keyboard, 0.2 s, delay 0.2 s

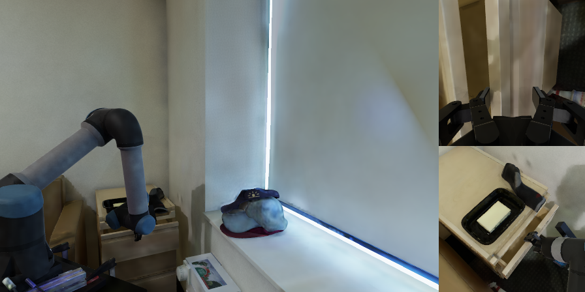R -417 611 1309, -25 82 51, 36 57 -74, 56. Camera 524, 0 12 99, 100 -1 0

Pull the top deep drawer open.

> d19 r2 s39 k3 l1
